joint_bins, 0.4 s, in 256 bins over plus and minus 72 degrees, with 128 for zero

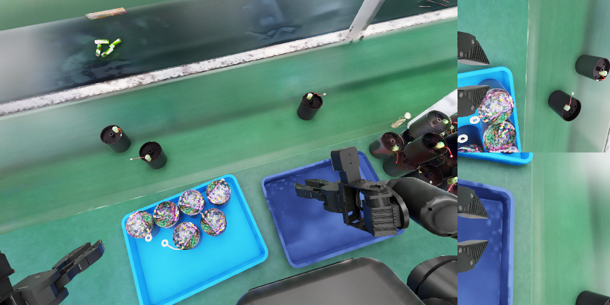R joints 43 -63 -22 -155 -114 35 -60, 280 -215 110, 46 19 -87, 8 -98 -17, 32. L joints 55 44 77 -136 113 79 16, 265 375 170, 49 -28 -83, -8 -96 28, 29. Camera 170 51 792, 37 -11 -92, -27 -96 0

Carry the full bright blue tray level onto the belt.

38 154 219 141 109 115 80 77 151 139 122 119 151 98 168 71
